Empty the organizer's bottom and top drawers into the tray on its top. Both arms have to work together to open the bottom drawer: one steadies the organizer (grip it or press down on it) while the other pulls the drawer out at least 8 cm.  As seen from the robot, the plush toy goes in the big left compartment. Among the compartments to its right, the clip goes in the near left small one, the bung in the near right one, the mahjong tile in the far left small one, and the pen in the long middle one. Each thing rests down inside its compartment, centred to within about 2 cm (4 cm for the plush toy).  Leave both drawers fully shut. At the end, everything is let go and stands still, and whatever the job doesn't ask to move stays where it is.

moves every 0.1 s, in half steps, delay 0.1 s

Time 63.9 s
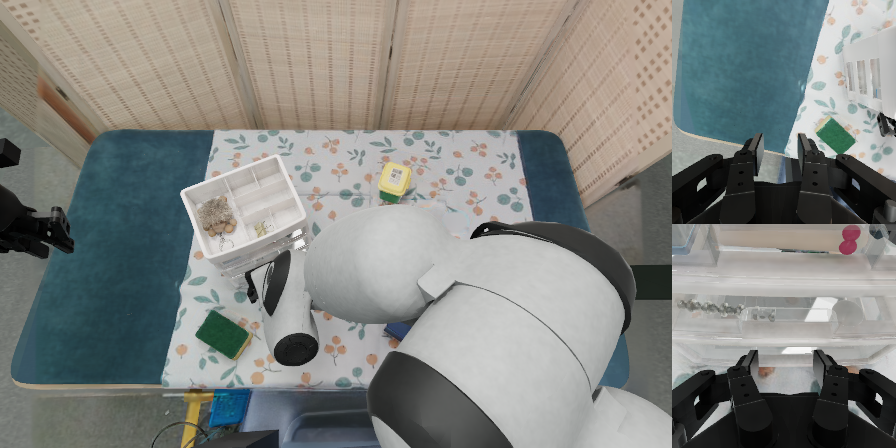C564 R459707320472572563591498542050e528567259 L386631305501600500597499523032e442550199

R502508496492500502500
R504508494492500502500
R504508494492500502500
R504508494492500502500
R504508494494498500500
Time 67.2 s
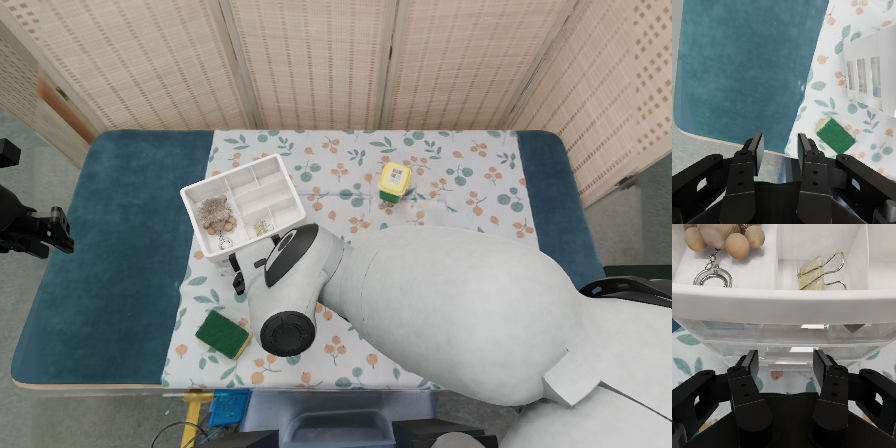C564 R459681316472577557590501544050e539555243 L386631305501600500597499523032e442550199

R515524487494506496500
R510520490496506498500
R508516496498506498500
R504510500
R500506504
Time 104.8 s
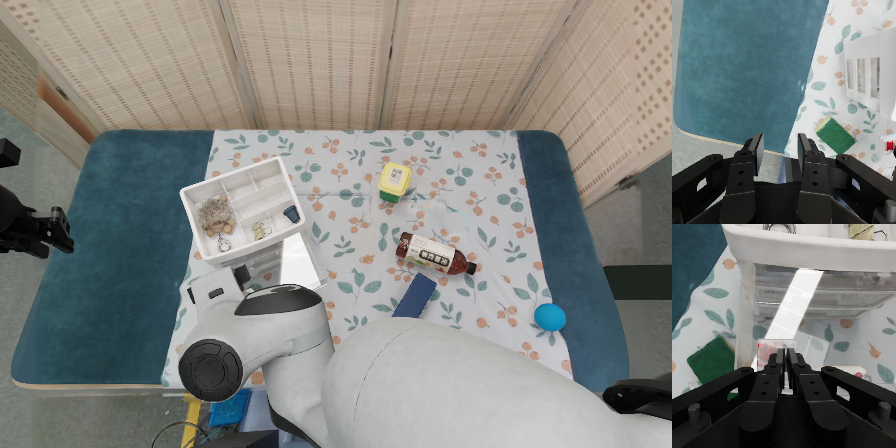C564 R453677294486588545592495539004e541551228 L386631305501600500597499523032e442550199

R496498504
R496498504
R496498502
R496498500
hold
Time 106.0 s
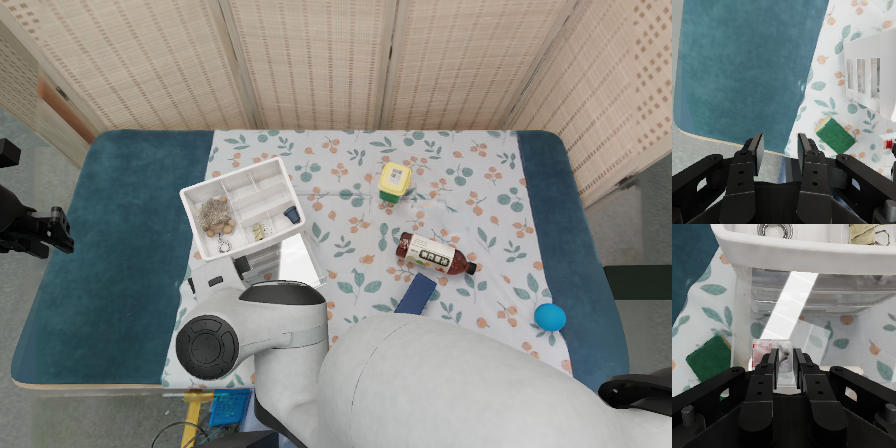C564 R453677296488591540592495539015e540551229 L386631305501600500597499523032e442550199

R504502506470500491486
R512504505476500493488
R518504505484500495500
R526504505488500497500
R534504504490500500500
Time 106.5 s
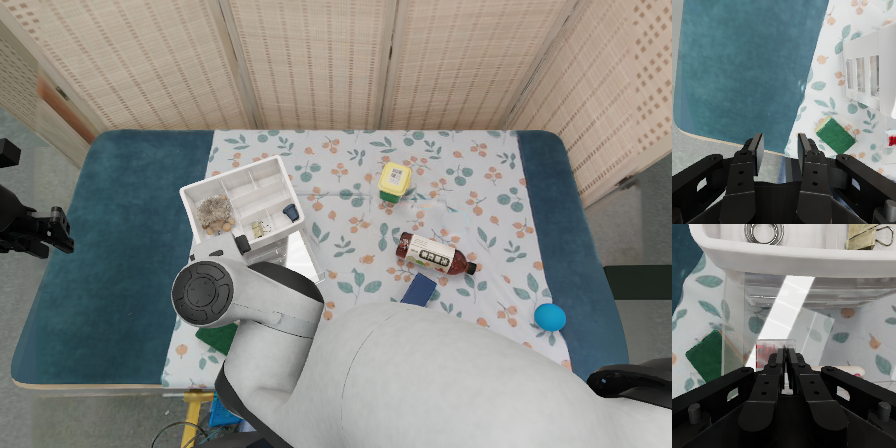C564 R454677299491596527592498539004e539552230 L386631305501600500597499523032e442550199

R538504504490500500496
R540504502490500500514
R532502495492500500500
R527502489492500500500
R517502481494500502489
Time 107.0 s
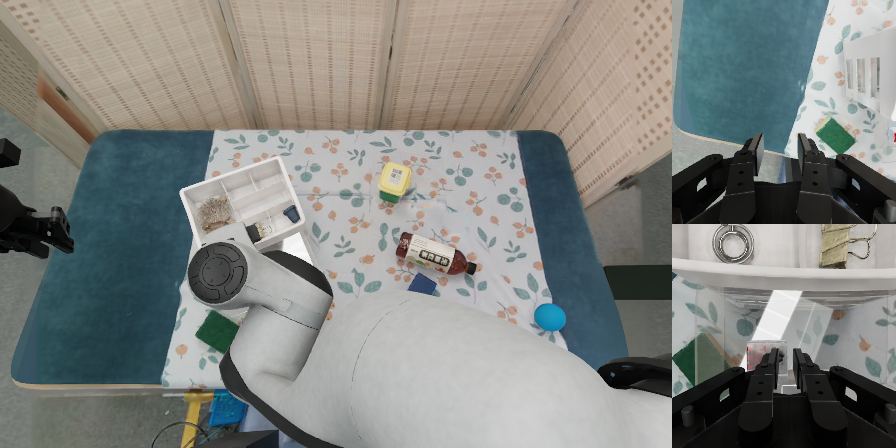C564 R458677303492596525592498539017e540552231 L386631305501600500597499523032e442550199

R513500477494498502486
R511494474494498502488
R509486474494498502500
R505470474490498500500
R499456474488500499500
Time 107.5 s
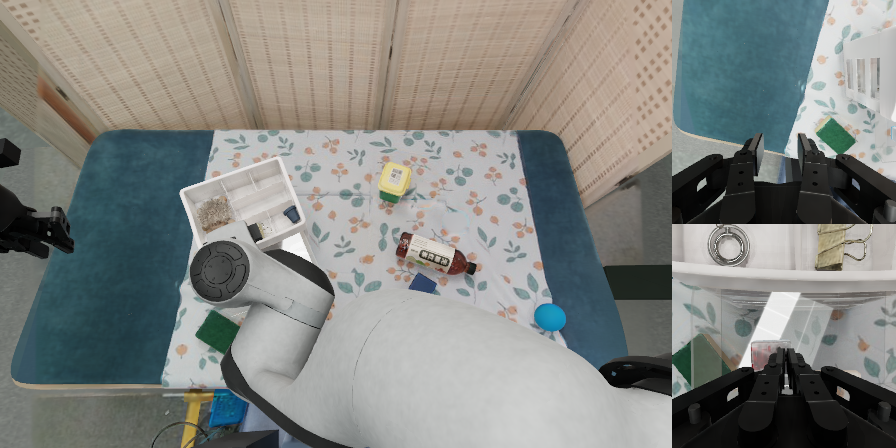C564 R459677303492597525592498539004e540552231 L386631305501600500597499523032e442550199

R487438471488498497540
R473424469488496495540
R475432469490496500540
R479446469492496502529
R489462471494496504517
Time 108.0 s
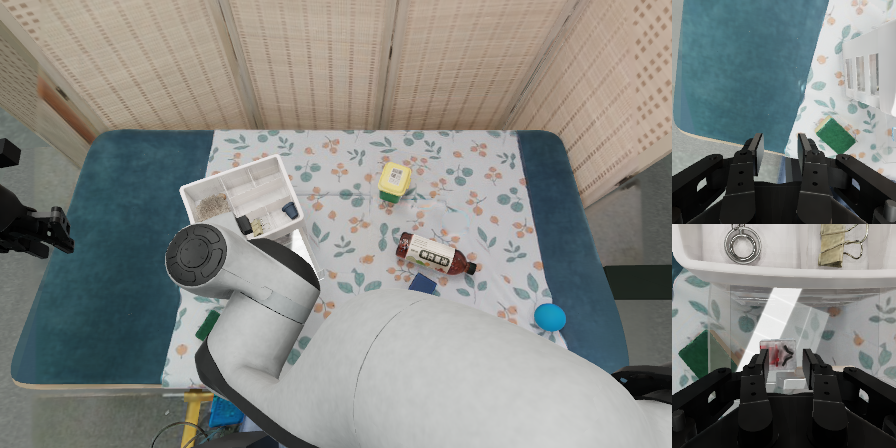C564 R457671303495598521592496539038e541551230 L386631305501600500597499523032e442550199

R497472474494496504500
R499474474494498504500
R497474474494498504500
R499474476494498504500
R499478482
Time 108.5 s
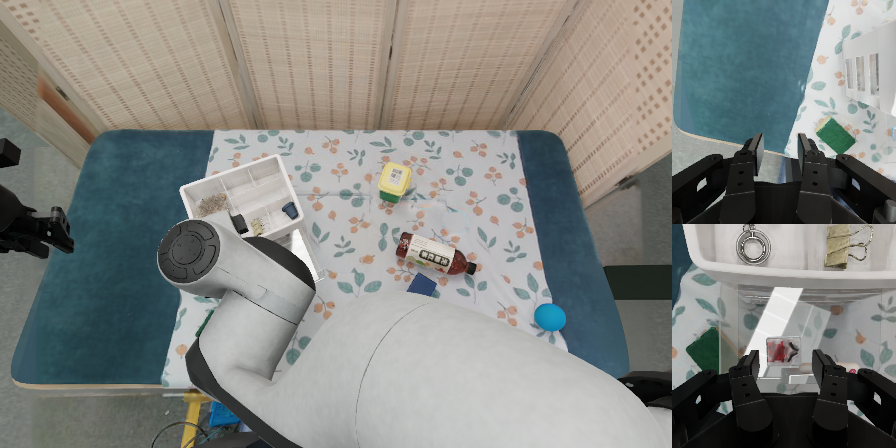C564 R456669301495598519592497540048e541551229 L386631305501600500597499523032e442550199

R503486488
R504498494
R504506498
R504512498
R502510500
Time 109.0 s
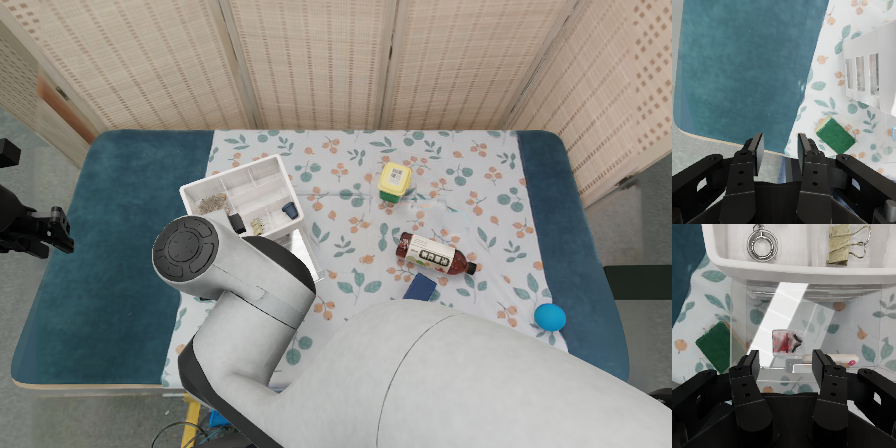C564 R456666299494598518591498540048e544550227 L386631305501600500597499523032e442550199

R500506502
R496502504
R496502506
R496500506
R496502506
R498502506
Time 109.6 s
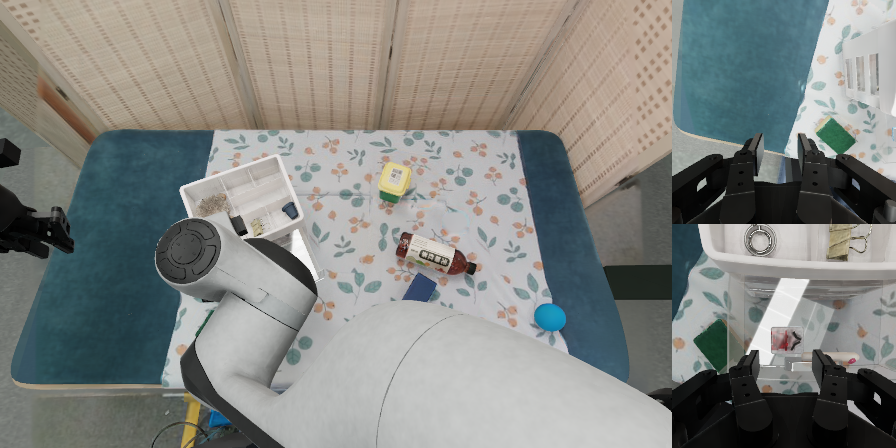C564 R456667299494598518591498540048e544550227 L386631305501600500597499523032e442550199

R498502504
R500504504
R500504504
R500504504
R500504504
R498502502
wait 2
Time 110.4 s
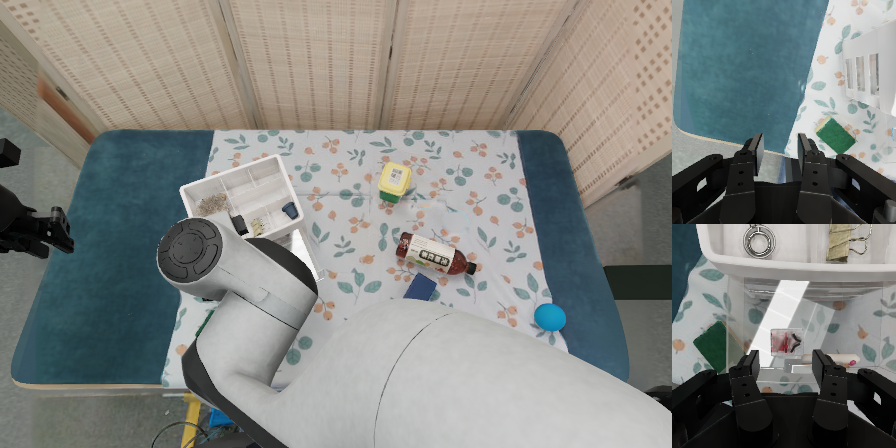C564 R456667299494598518592499540048e544551227 L386631305501600500597499523032e442550199

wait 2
R497516512504496502507
R497530520506494504507
R499538524506492504506
R505546518504494502500
R508544510
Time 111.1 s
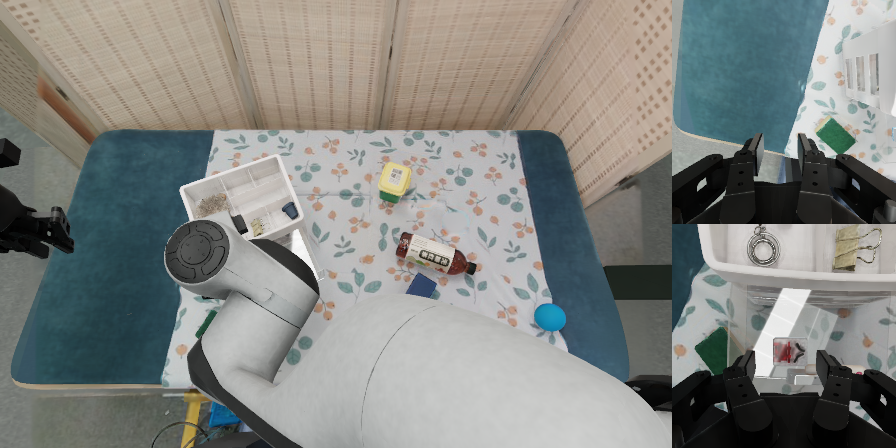C564 R454670301491598520591500542055e541551229 L386631305501600500597499523032e442550199

R508536504
R508526500
R508522498
R508518500
R510520500
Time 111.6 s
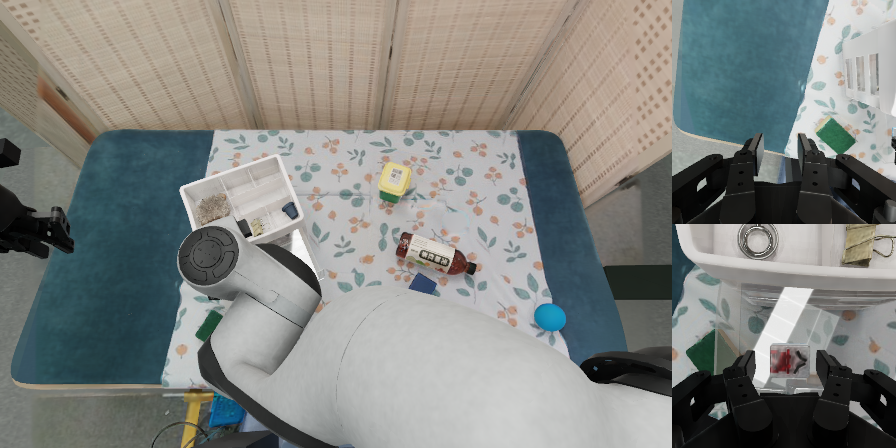C564 R454676302490598519590501543055e538552232 L386631305501600500597499523032e442550199

R510520500
R510516500
R510512500
R510506500
R508502500
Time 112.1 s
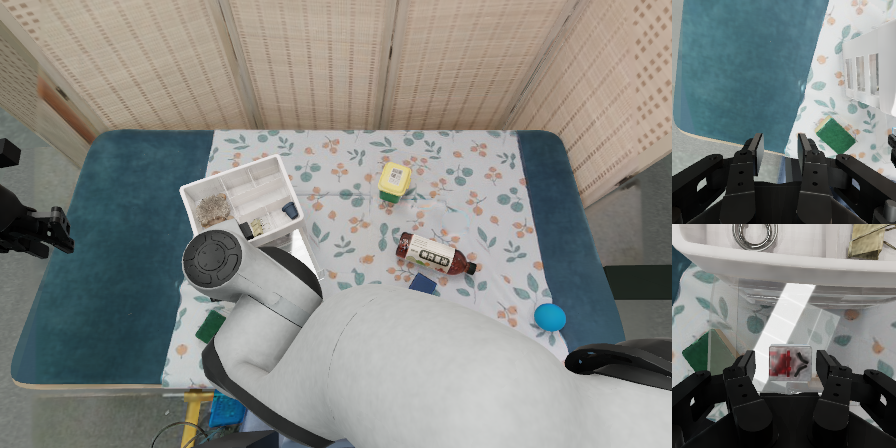C564 R454679302490598519590501543055e536553233 L386631305501600500597499523032e442550199

R510500500
R508500500
R510500500
R508500500
R506498500
R504496498
R502496498
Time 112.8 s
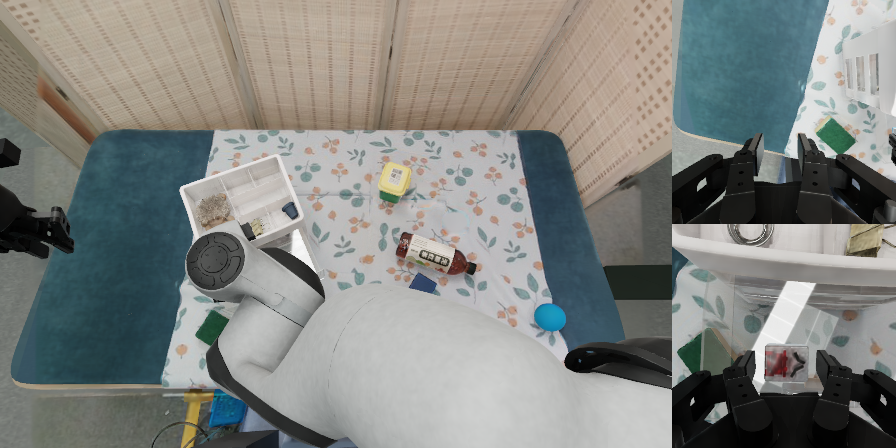C564 R455680303490598520590500544055e536553233 L386631305501600500597499523032e442550199

R502494498
R500496498
R500496498
R502496498
R502496496
